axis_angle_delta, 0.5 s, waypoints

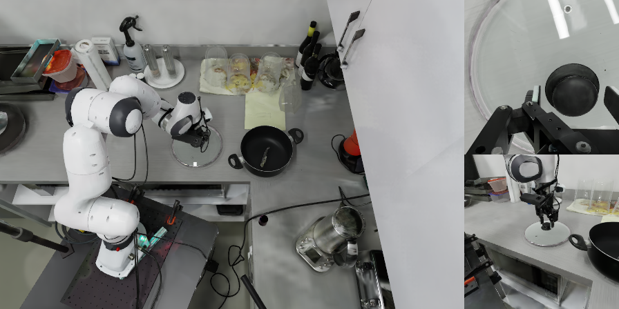R 524 -63 50, 0 0 -100, -4 100 0, 69. Camera -99 -479 1332, 43 16 -89, 35 -94 0

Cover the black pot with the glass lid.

position: 0.0 0.0 0.2; rotation: 0.87 0.08 -0.48 0.1; gripper: 2.6
